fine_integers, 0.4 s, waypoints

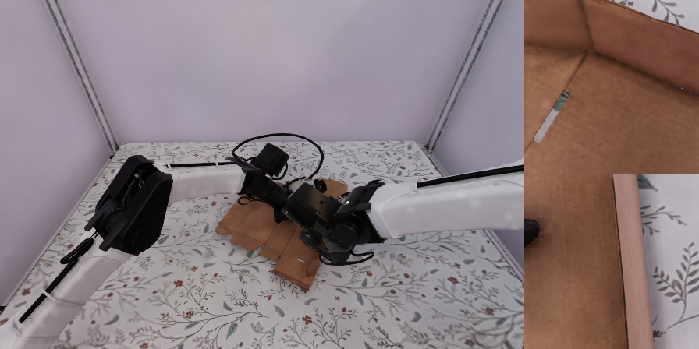R 297 -112 57, 56 -3 -83, -47 -83 -28, 26. L 407 -91 15, 1 -74 -68, -100 -2 0, 0. Camera -91 8 578, 77 2 -64, 2 -100 -2
29705,-11190,5653,-27546,8406,-8497,2552,40658,-9089,1521,17474,-17183,7650,0

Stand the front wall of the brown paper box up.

29060,-12337,4716,-30679,7053,-9779,1200,40060,-8600,733,17756,-17304,7146,0
